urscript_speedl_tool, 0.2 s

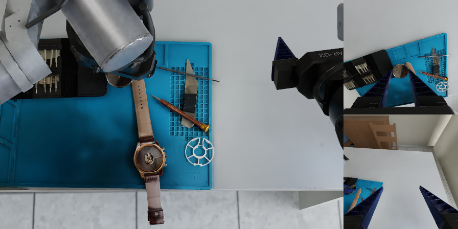R 218 679 288, -12 58 80, 99 0 15, 103. L -63 814 286, 3 99 15, 97 0 -26, 48. Camera 855, 2 97 25, 100 -2 0

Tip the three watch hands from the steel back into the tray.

speedl(in_tool([0.000, 0.000, 0.000, 0.00, 0.00, 0.00]), a=5) # right
rq_move(0) # right
speedl(in_tool([0.101, 0.004, 0.024, 0.03, -0.01, -0.28]), a=5) # left
rq_move(149) # left
